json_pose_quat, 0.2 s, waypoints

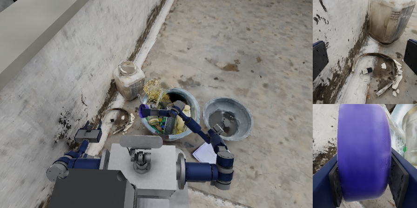R 462 24 425, 43 57 -70, 28 -82 -49, 33. L 384 394 367, 93 0 -38, 1 -100 3, 86. Camera -182 -49 1554, 53 0 -85, 3 -100 2
{"right": {"position": [0.462, 0.024, 0.425], "rotation": [0.287, -0.919, -0.074, -0.259], "gripper": 0.033}, "left": {"position": [0.384, 0.394, 0.367], "rotation": [0.011, 0.830, 0.014, 0.557], "gripper": 0.086}}

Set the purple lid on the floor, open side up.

{"right": {"position": [0.462, 0.025, 0.425], "rotation": [0.288, -0.920, -0.074, -0.257], "gripper": 0.000}, "left": {"position": [0.387, 0.388, 0.367], "rotation": [0.025, 0.830, 0.018, 0.557]}}
